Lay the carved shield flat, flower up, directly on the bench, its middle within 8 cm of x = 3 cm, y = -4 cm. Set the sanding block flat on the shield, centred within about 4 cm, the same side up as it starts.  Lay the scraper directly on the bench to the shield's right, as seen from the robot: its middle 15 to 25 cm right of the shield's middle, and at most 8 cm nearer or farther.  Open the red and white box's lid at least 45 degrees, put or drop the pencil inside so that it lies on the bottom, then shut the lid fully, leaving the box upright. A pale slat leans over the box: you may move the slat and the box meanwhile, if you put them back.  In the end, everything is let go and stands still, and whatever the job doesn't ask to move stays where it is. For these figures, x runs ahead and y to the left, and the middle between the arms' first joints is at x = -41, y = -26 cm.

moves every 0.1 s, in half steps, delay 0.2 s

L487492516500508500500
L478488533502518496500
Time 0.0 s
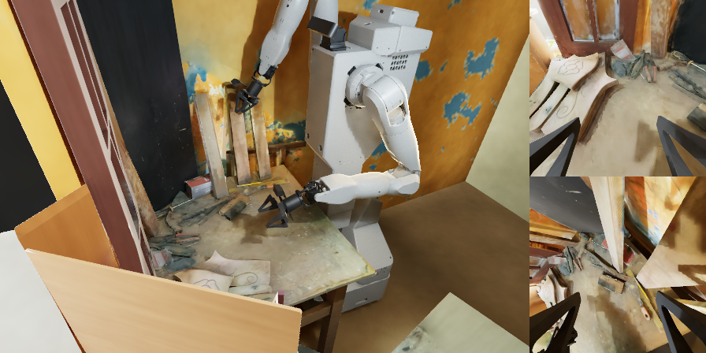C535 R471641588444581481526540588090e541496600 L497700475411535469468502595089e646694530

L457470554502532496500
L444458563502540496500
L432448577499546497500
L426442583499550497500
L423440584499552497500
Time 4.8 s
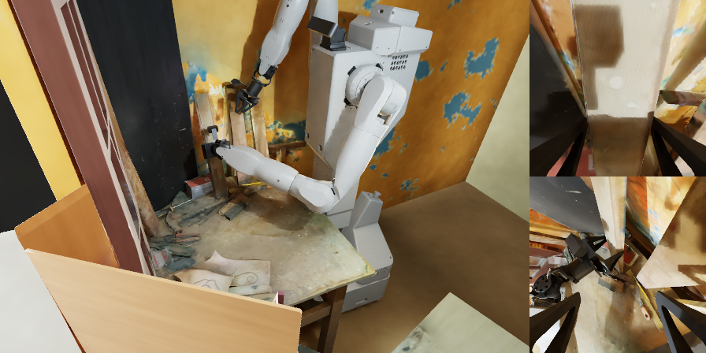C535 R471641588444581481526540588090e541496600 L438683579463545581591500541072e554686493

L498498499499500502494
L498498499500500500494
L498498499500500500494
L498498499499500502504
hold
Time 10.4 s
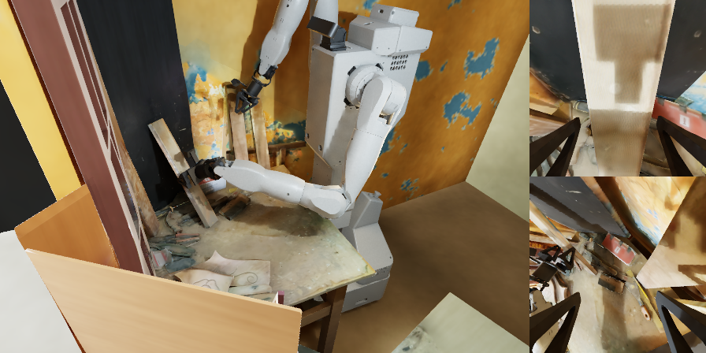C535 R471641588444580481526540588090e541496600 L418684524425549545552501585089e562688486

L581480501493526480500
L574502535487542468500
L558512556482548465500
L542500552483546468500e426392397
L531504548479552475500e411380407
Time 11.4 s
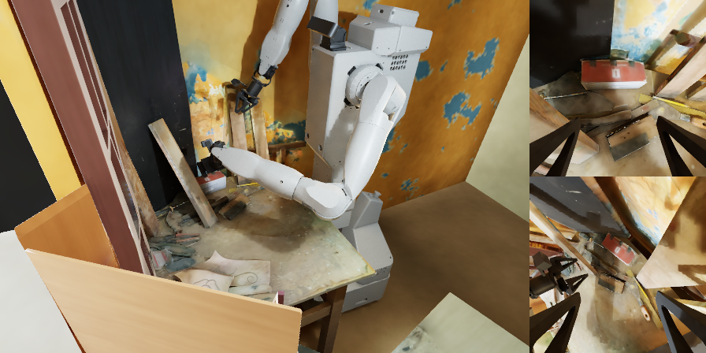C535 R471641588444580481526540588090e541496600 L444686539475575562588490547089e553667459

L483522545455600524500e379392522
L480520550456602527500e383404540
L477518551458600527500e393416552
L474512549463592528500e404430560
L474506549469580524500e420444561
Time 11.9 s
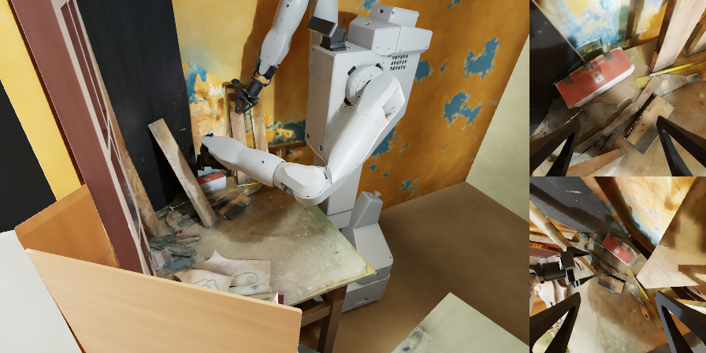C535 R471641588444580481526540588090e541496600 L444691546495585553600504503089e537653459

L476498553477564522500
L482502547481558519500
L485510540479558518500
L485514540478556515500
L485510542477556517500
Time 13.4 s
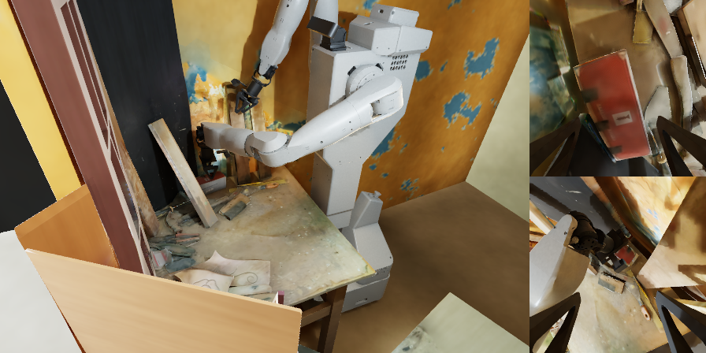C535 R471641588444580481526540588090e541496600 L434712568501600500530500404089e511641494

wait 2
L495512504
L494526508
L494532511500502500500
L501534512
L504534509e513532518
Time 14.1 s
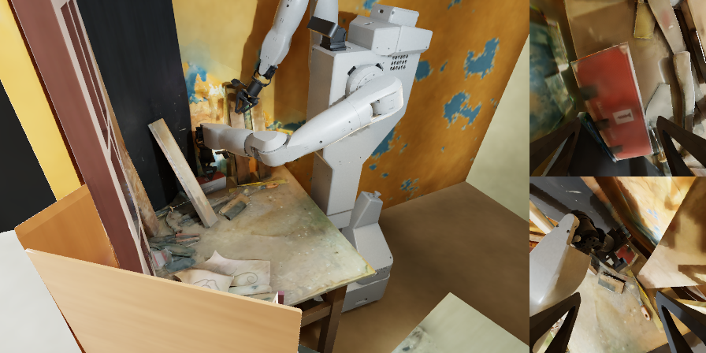C535 R471641588444580481526540588090e541496600 L432713568499600499529500404089e511641496

L503530506e514534516
L508524506
L507516504
L503504504
hold
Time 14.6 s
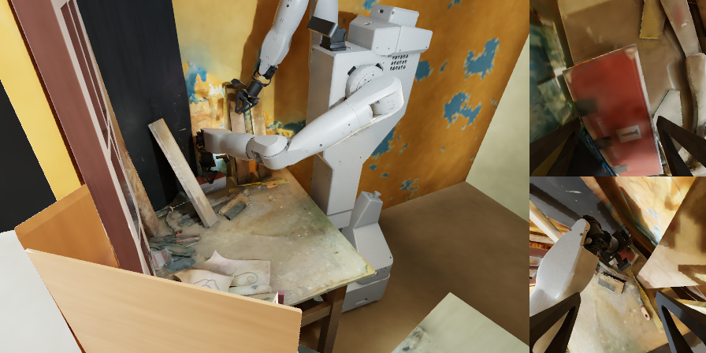C535 R471641588444580481526540588090e541496600 L432720569500600500529500404089e513646499

hold
L501502503500500500495
L501500503500500500495
L501500503500500500495
L500500500500500500495
L500500500500500500495
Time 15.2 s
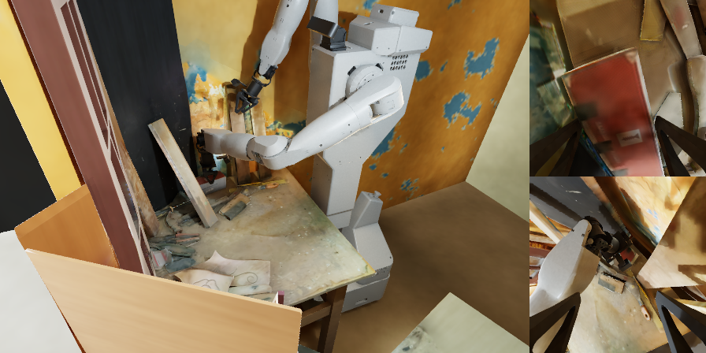C535 R471641588444580481526540588090e541496600 L433720569500600499528499404084e513646499

L500500500500500500495
L500500500500500500495
L500500500500500500495
L499500502500500500509
hold
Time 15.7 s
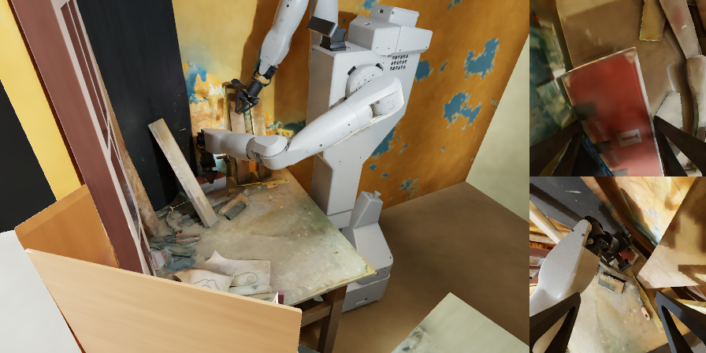C535 R471641588444580481526540588090e541496600 L433720569500600499528499404080e513646499

hold
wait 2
L500496500508500506500
L500494500517500511500
L501494498524500515500
L501494494524500515500
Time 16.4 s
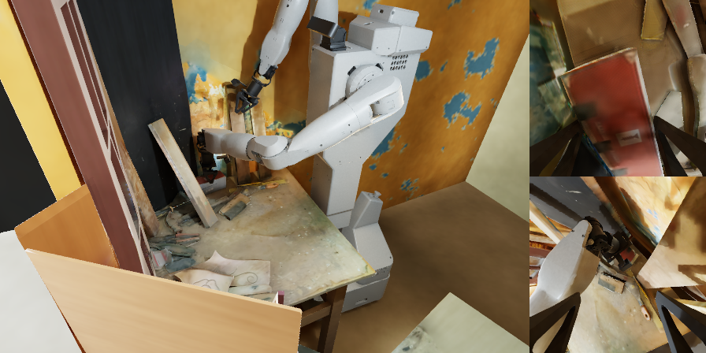C535 R471641588444580481526540588090e541496600 L432720570499600499528500404080e513647499

L501494494522500514500
L502494492522498514500
L499492493521498516500
L501492494521498516500
L502492492522498514500
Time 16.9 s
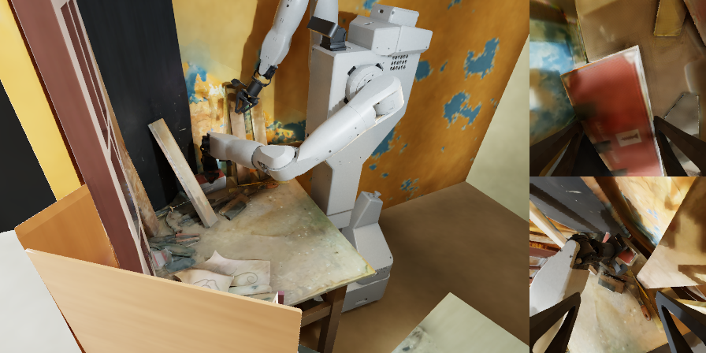C535 R471641588444580481526540588090e541496600 L432718570485597521526525407081e519650485

L502492492522498514500
L503492490524498515500
L503492490523498517500
L503494490521498516500
L504494488522498514509
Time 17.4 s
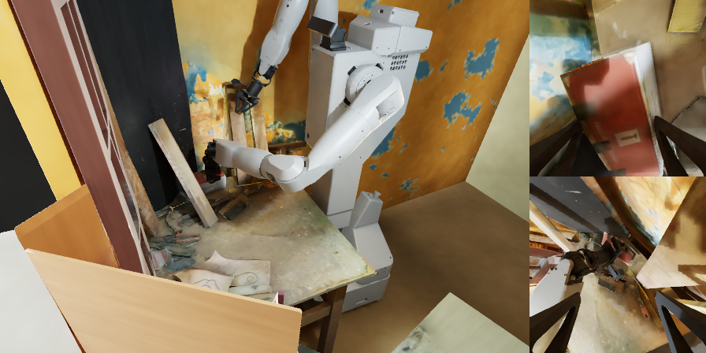C535 R471641588444580481526540588090e541496600 L433716569473588540522546414082e527654475

L503494490522498514500e542528473
L503494490522498514500e543528475
L504498488521498516500
L507500488521498516500
L505498487521496516500
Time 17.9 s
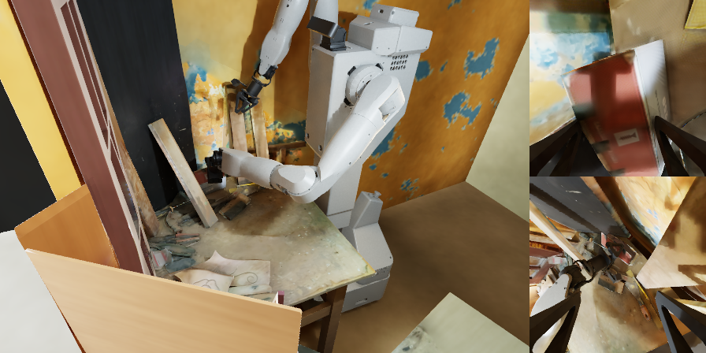C535 R471641588444580481526540588090e541496600 L434714569463575555516563424083e535659468

L505498487520496513500
L505500487520498513500
L506502485519498515500
L506504485516496513500
L505504487513496509500
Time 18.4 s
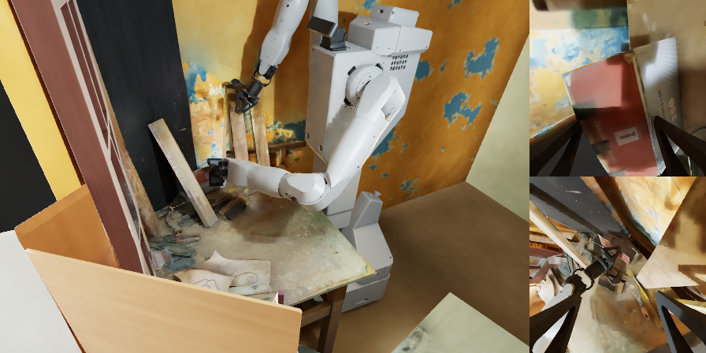C535 R471641588444580481526540588090e541496600 L434711568454557568506578438083e543663463

L503506490507498504500
L502506492
L503506495
L502504496
L502504496
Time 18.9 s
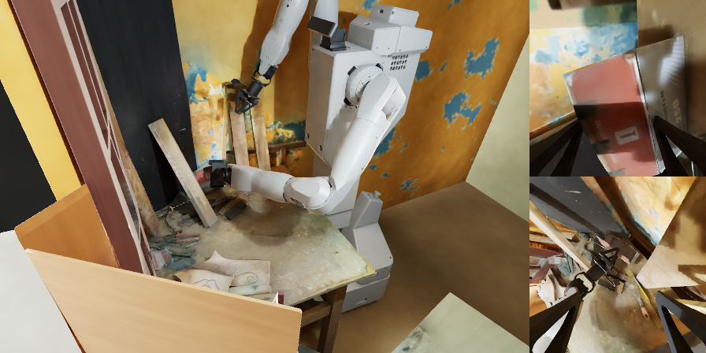C535 R471641588444580481526540588090e541496600 L435710567450546573501585447081e548666462

L502504496
L502504496
L502504496
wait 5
L498500499498500499514
L500500500498500499509
L500498500500500500506
hold
hold
hold
L506482497
L515466492
L527460487495500497500
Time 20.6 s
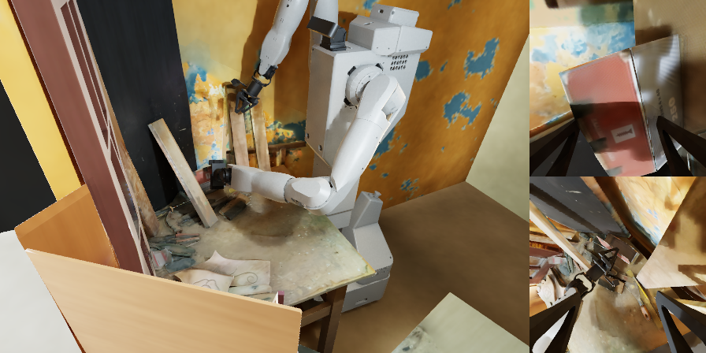C535 R471641588444580481526540588090e541496600 L435711566449547573501584447089e548665461

L534458484489500492500
L544468490475504480492
L554478497465506472492
L560480503459508467488
L570480510456510463493
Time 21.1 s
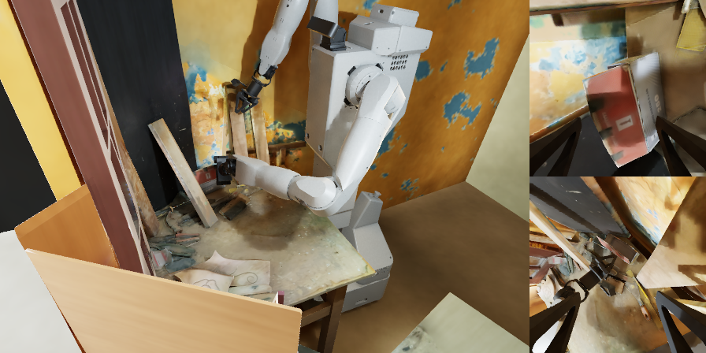C535 R471641588444580481526540588090e541496600 L444706562456563564512575435084e549661456

L576484516455510462487
L576482523455510465491e444476536
L591502537464508474483e463498539
L604522551472504480488
L617544553478504486483
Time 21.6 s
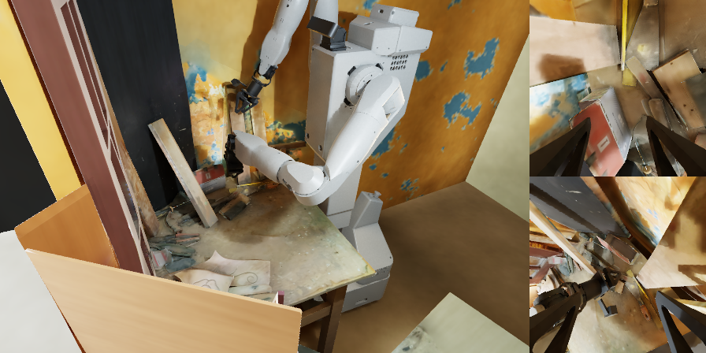C535 R471641588444580481526540588090e541496600 L463704561485593532526535410061e539653458

L609546551486502492490
L577546543492500498490
L555552534493500496500
L526546523
L510540515e518534521
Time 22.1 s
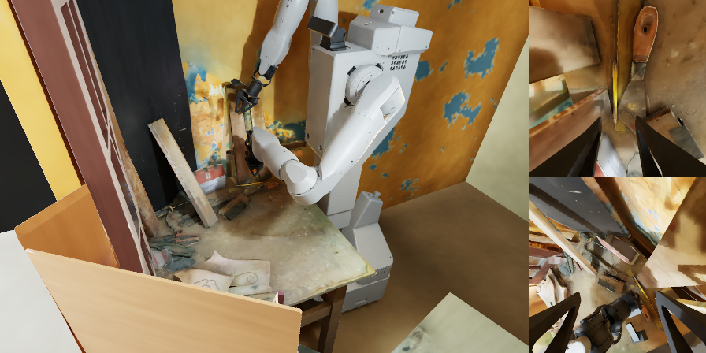C535 R471641588444580481526540588090e541496600 L487714572494598518528518406038e537658465

L501522507e516526513
L502510505
L504502505
L502498505
hold
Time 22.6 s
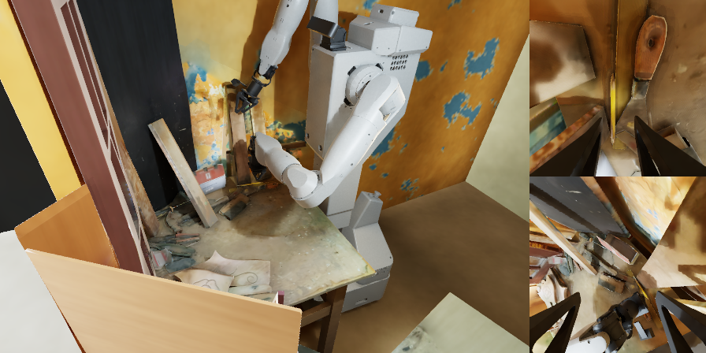C535 R471641588444580481526540588090e541496600 L490722574495599516529517406037e540664468

hold
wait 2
L500518504500502500492
L497536510500502500492
L496542512500500500491
L502542513
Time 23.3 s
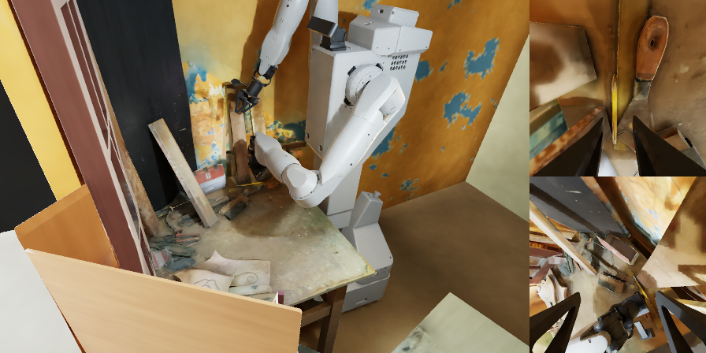C535 R471641588444580481526540588090e541496600 L489723575495599516528517405030e540664469

L503534511e517530518
L501528507e521528516
L503528506
L504528505
L500520500500502500500
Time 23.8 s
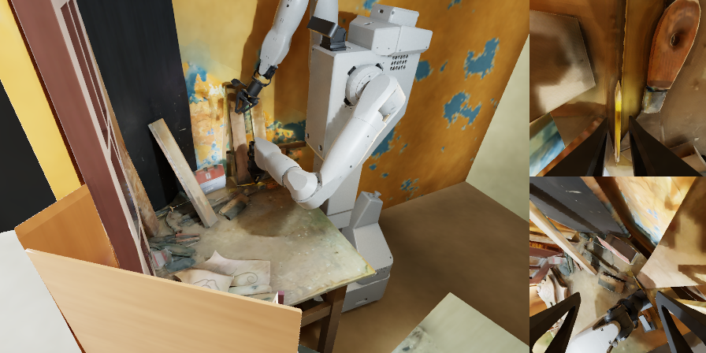C535 R471641588444580481526540588090e541496600 L488730577495598516528517406024e542669473

L499512497
L501508494502506501486e514510499
L502504492501510503486e514510496
L505506496500506500484
L504508493498500499492
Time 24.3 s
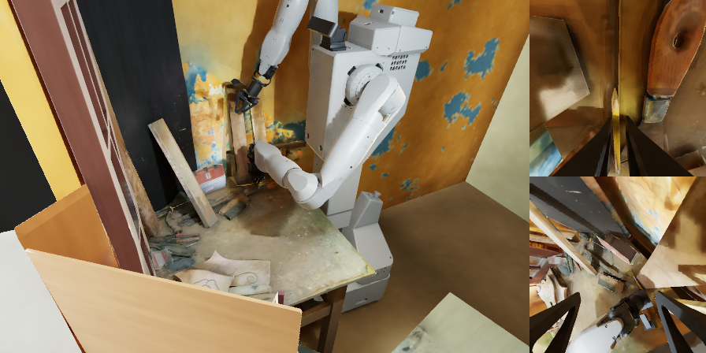C535 R471641588444580481526540588090e541496600 L489733577496599516525517405016e543670474

L501504494498498499494
L501504494498500499494
L501504494497500501494
L501504494
L503504495
L502504496
L502502496
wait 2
L500482496
L501464494
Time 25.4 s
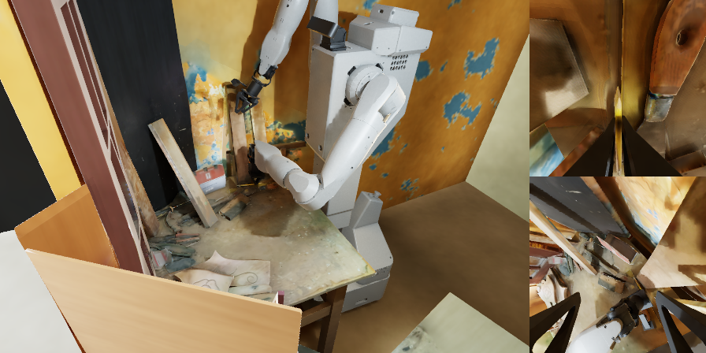C535 R471641588444580481526540588090e541496600 L489733577495598517522517404007e544671473

L493440492
L485424494
L465396493
L457384491
L437386487504496502494
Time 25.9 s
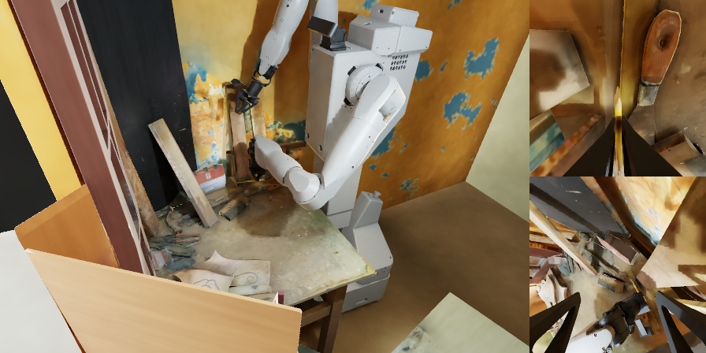C535 R471641588444580481526540588090e541496600 L489724574497599515522515404007e542668471

L418394483501492503494
L399420477497488501494
L386438480497486501494e434430512
L381452484496484500494e431426522
L372450481492482502494
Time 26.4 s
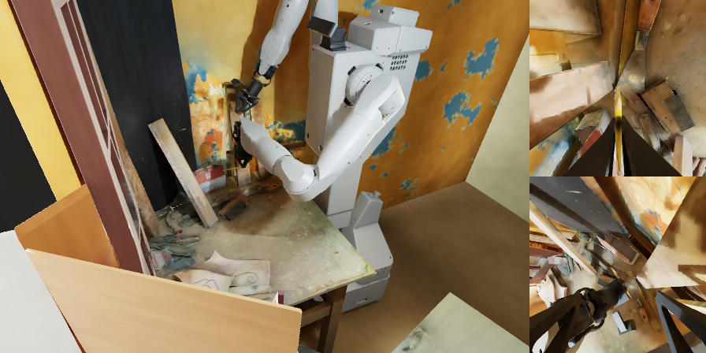C535 R471641588444580481526540588090e541496600 L474702568497599513529513405007e533658469

L369462503483480502494
L378476528475480500494
L401494554471484498494e413428624
L416502564470486497494e419424634
L430496555473488499494e437432618
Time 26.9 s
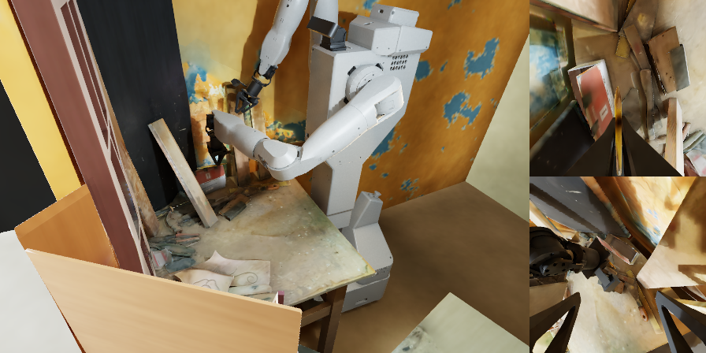C535 R471641588444580481526540588090e541496600 L444696562497600497545499411007e517643482

L436484547478490502494e451444603
L461484536489494503494e472464565
L486484526
L500494513
L498498504
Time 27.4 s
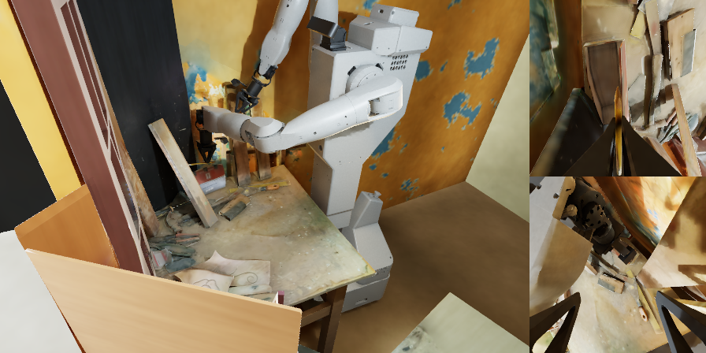C535 R471641588444580481526540588090e541496600 L432696571498598479551483416007e506632503

L497498505
L498498508
L499498506
L499498506
L500498504
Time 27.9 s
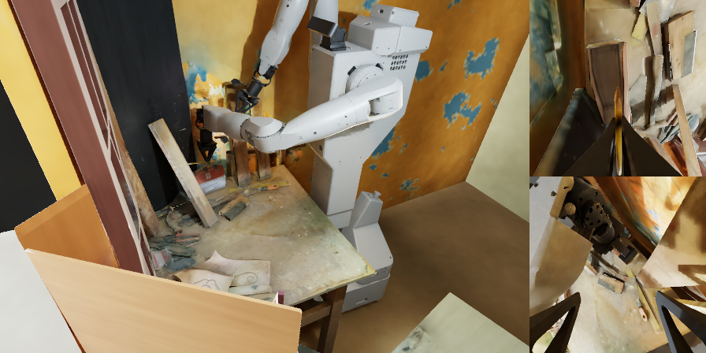C535 R471641588444580481526540588090e541496600 L432696571499598479551483416007e506632503

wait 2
L499518506
L501536512
L501552514501498498494
L506562519
L503558515
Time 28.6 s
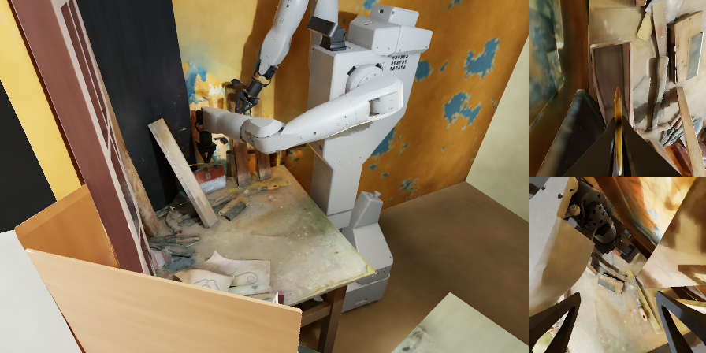C535 R471641588444580481526540588090e541496600 L431700572499598481552484416007e506633504

L503550511
L501540507
L499536506
L500520504497500501514
L503508504497500501510
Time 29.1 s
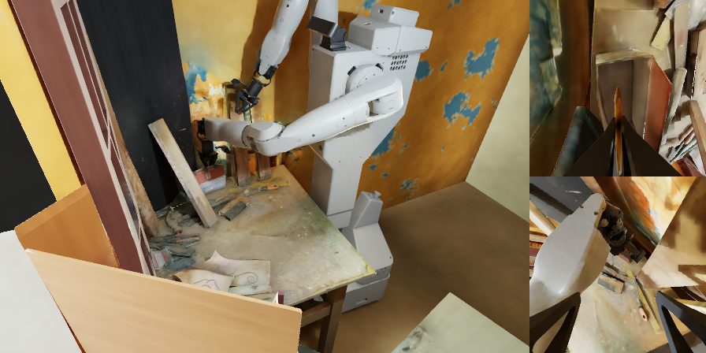C535 R471641588444580481526540588090e541496600 L432712574500598481553485417007e507639509

L501500503500502500507e504510505
hold
hold
L504502497
hold
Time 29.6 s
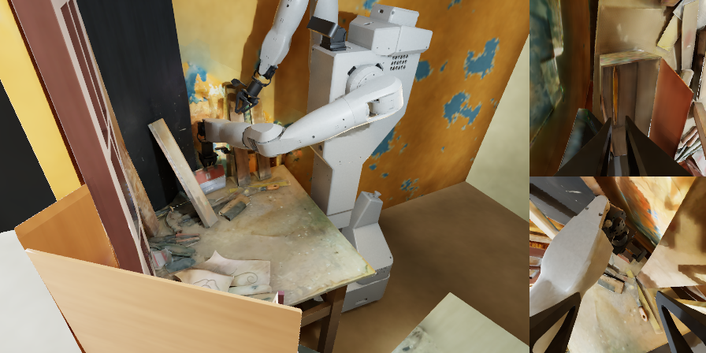C535 R471641588444580481526540588090e541496600 L431714575499598482554485417016e508641511

hold
hold
hold
L499480502
L499458502
L497430501502498501491
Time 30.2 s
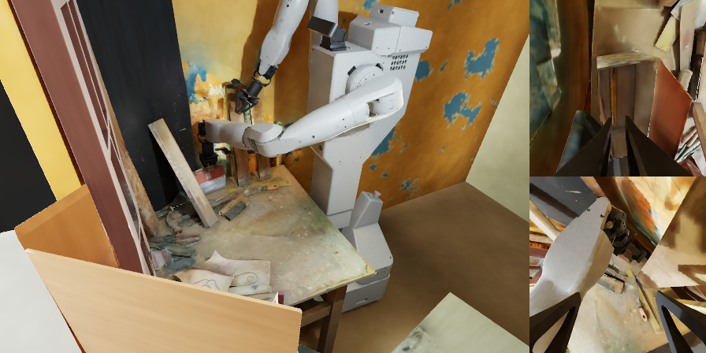C535 R471641588444580481526540588090e541496600 L432715575499598481553484417016e508641511

L494408494502498501491
L498420461516494504491
L507444431530490507500
L518486403544488512500e547506328
L526516389551488516500e575526309
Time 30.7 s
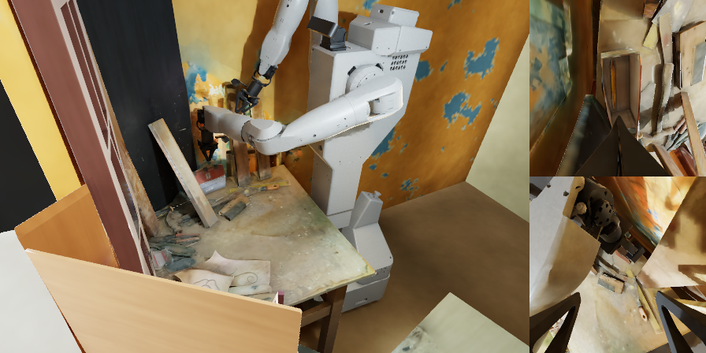C535 R471641588444580481526540588090e541496600 L433697576498599487552490415000e507636503

L529534409556492523500e594546321
L532542428561494530500e610562332
L515542463549496526500e585558389
L500542491536496522500e555550443
L487542511516496509500e521534500
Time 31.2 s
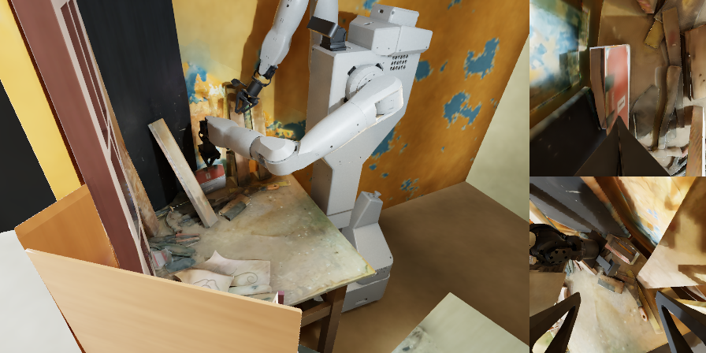C535 R471641588444580481526540588090e541496600 L435699564487598517555521419000e516640479

L476530537
L474522561
L472520560
L480532537
L485538519
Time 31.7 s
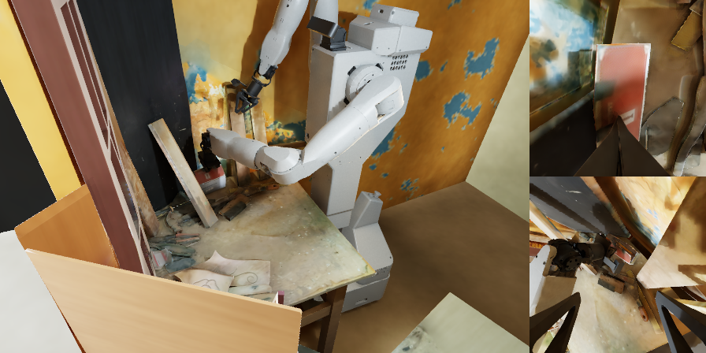C535 R471641588444580481526540588090e541496600 L431708569480594527555533423000e520647479

L495538509
L497530505
L497524505
L497522510
L498514508
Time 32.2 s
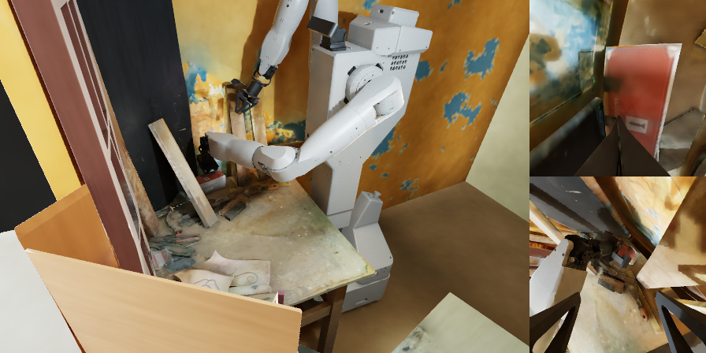C535 R471641588444580481526540588090e541496600 L428715572480594527555533423000e519649485

L500508504
L501488498
L501472494
L502454492
L499444488
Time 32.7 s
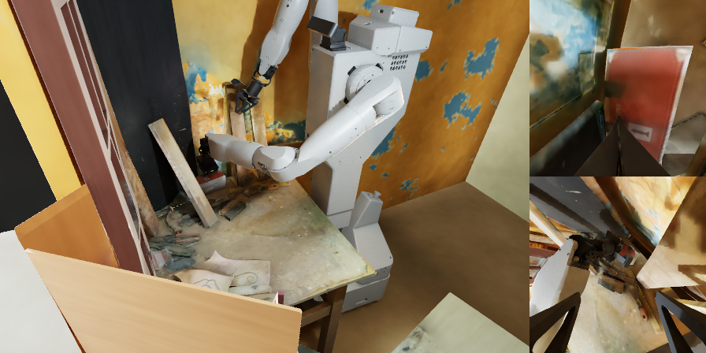C535 R471641588444580481526540588090e541496600 L428717573480594527555534423000e519650486

L494448486
L496462486
L498482490
L498494495
hold
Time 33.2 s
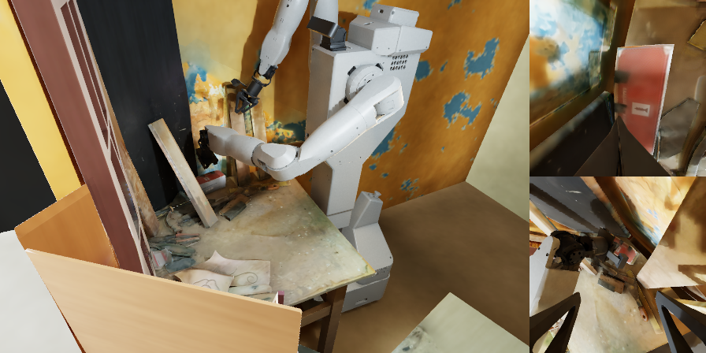C535 R471641588444580481526540588090e541496600 L428706572480594528553534423000e518647482

hold
L510494478
L518488458
L529482420
L535478396
L539474380
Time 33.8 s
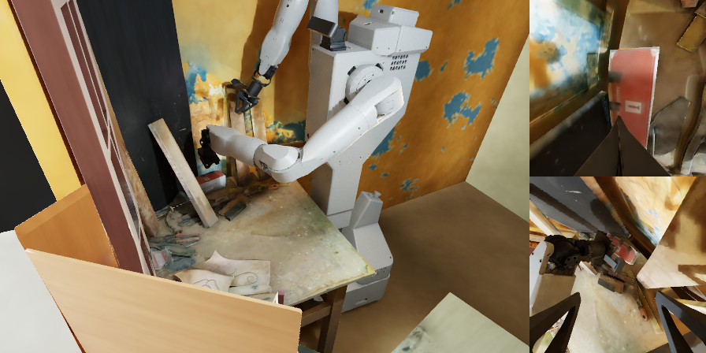C535 R471641588444580481526540588090e541496600 L432705568480594528553534422000e520646477

L523480415
L526478418
L519482451
L530480427e545498445
L531480392496498503500e563494429
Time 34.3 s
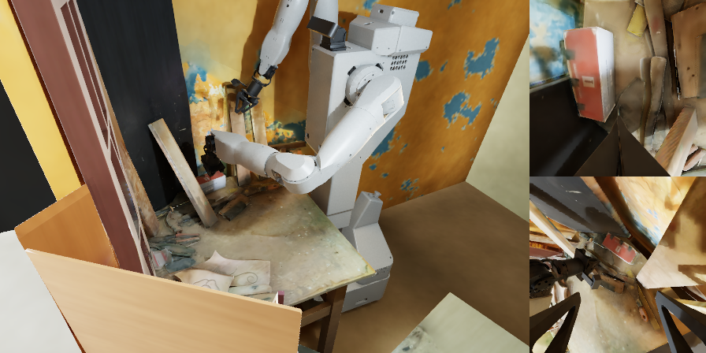C535 R471641588444580481526540588090e541496600 L440701547480594527554533423000e531644459

L526486414
L526500401493496501500
L532498394495500502500
L538494375492500502500
L533502350488494505500
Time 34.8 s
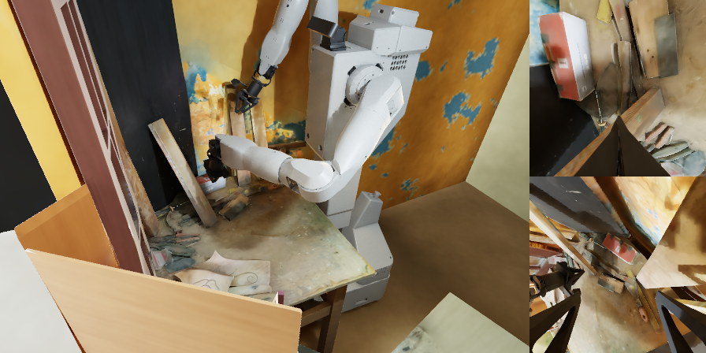C535 R471641588444580481526540588090e541496600 L446696527479594525554533422000e543641446

L525506352486494506500e583488442
L525510361486496506500e577492453
L523520365486496506500
L527524369486496506500
L526524362486494506500
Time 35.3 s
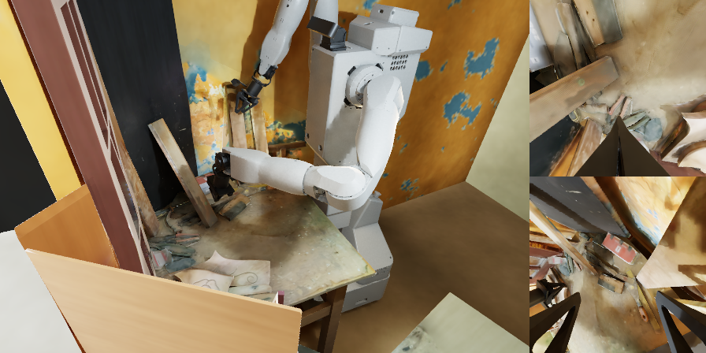C535 R471641588444580481526540588090e541496600 L452697493474595514555527421000e561637432

L523520360486494506500
L522520362484494505500
L521522359484494505500e561498480
L522520362484496505500e559500484
L528528363484494505500
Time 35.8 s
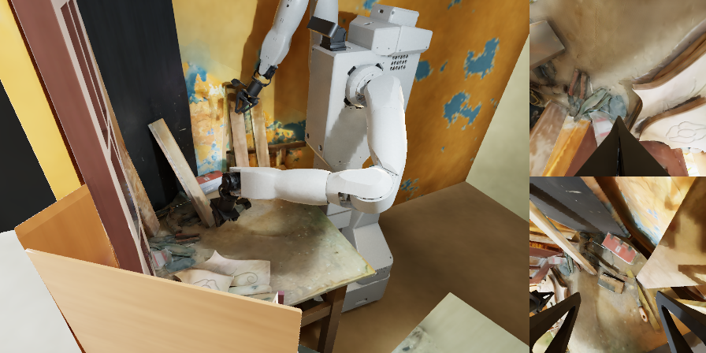C535 R471641588444580481526540588090e541496600 L458702462468595501555520419000e575633424

L530530364484494505500
L526522362486496506500
L523522365486496504500
L520524370486494504500
L512526384492496502500
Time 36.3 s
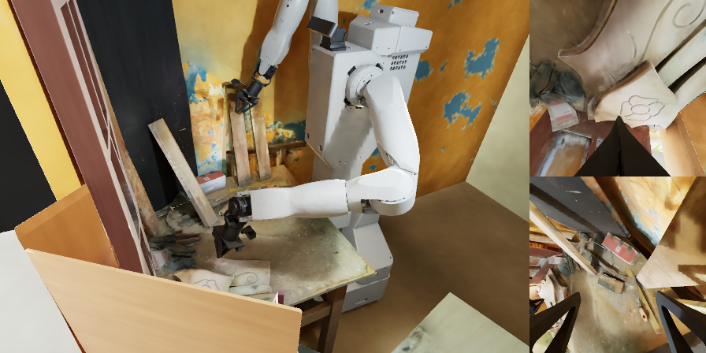C535 R471641588444580481526540588090e541496600 L462707429462592488557512418000e587631421

L506530399496498500500
L500530407e492516507
L495528416e486518509
L494528447
L497524467
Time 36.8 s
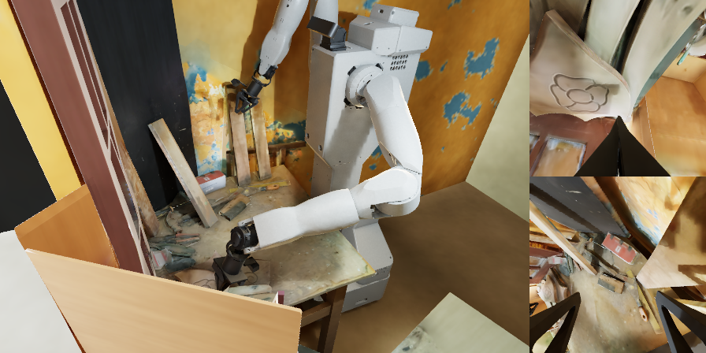C535 R471641588444580481526540588090e541496600 L464713401461590481559508419000e589631420

L495508484
L495502497
L496500503
L496500503
hold
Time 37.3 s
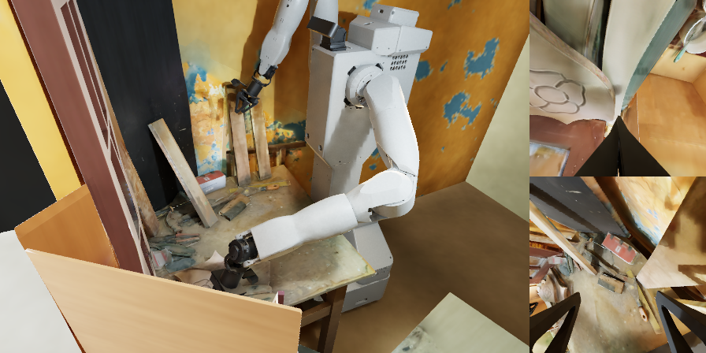C535 R471641588444580481526540588090e541496600 L464717394462590481559508420000e587633421

hold
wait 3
L489508487499502502500
L477516474499504502500
L475526471
L476526478500502500500
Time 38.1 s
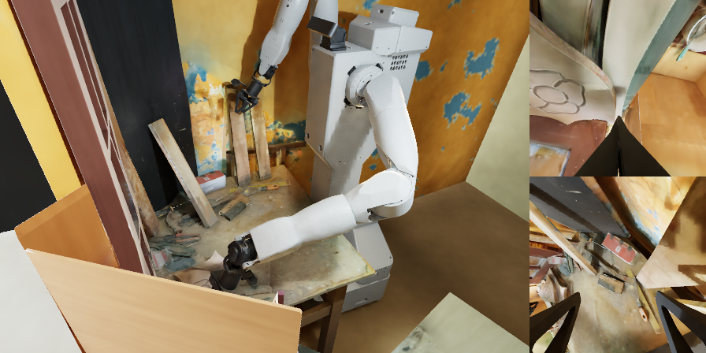C535 R471641588444580481526540588090e541496600 L462718393461590482557509419000e585634422

L484528491
L492530498
L493528505
L492524511
L483516523
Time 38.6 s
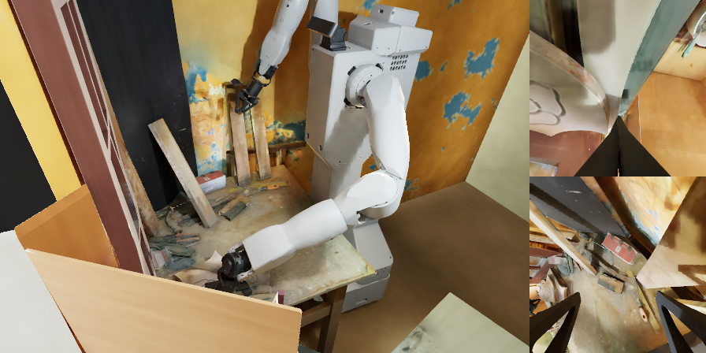C535 R471641588444580481526540588090e541496600 L458724389461590482556508418000e578637425

L474508527500502500500
L467500528500504500500e471496507
L465498531e471494507
L461498536504506502500
L461502538503508504500
